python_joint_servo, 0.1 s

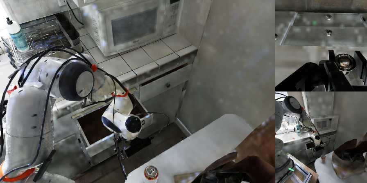R joints 13 37 -19 -136 98 153 -151, 435 -58 -190, 20 27 -94, -81 59 0, 31. Camera -29 -332 880, 58 24 -78, 39 -92 0
arm.servo_j([0.223, 0.646, -0.324, -2.367, 1.714, 2.675, -2.643])
arm.gripper.move(0.031)

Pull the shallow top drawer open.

arm.servo_j([0.242, 0.643, -0.343, -2.385, 1.658, 2.719, -2.594])
arm.gripper.move(0.000)
